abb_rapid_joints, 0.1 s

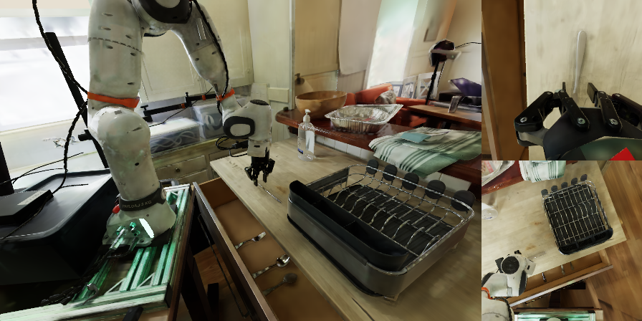R joints 38 19 -11 -146 31 163 65, 400 182 32, -5 9 -99, 92 38 -1, 45. Camera 282 -537 497, 6 90 -44, 99 -11 -11
MoveAbsJ [38.1,19.2,-11.4,-145.7,31.1,162.8,64.6], vmax, fine, tool0;
g_MoveTo 44.5;

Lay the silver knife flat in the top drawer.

MoveAbsJ [58.0,19.3,-24.7,-147.5,14.1,164.5,88.5], vmax, fine, tool0;
g_MoveTo 49.8;
